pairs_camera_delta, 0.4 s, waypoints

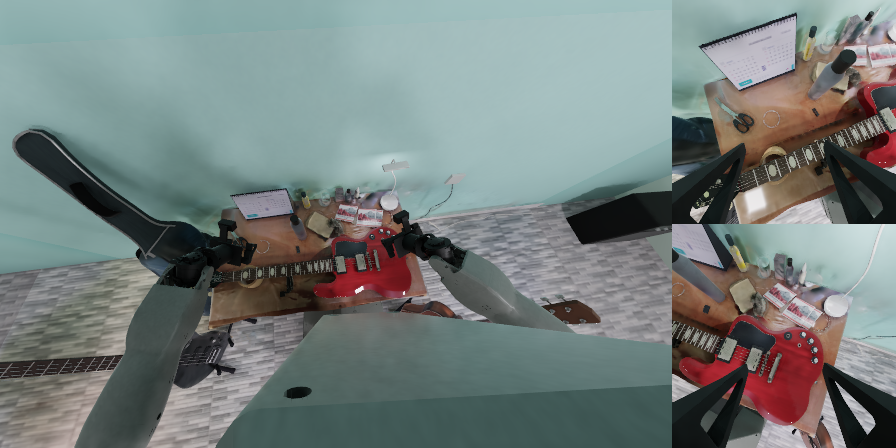R 209 45 680, -28 -15 95, 88 -42 20, 89. L -330 72 664, 12 -19 97, 98 21 -8, 90. Base. Head 0 66. Camera 919, 1 -39 -92

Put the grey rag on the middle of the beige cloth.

R: position x=-2 y=-3 z=+4 rotation rx=+0.1 ry=+0.0 rz=+0.0 grip=-32 | L: rotation rx=-0.1 ry=-0.1 rz=+0.0 grip=-1
